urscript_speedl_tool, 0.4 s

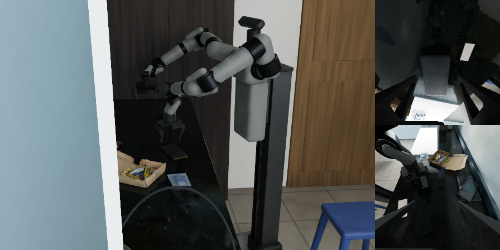R -210 620 2085, 8 57 -82, -100 1 -9, 90. L -83 772 1921, 1 100 0, 90 -1 44, 87. Camera 827, 0 34 94, 100 0 0

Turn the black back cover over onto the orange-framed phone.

speedl(in_tool([0.000, 0.000, 0.000, 0.00, 0.00, 0.00]), a=5) # right
rq_move(0) # right
speedl(in_tool([0.001, 0.000, -0.108, 0.00, 0.00, 0.00]), a=5) # left
rq_move(5) # left
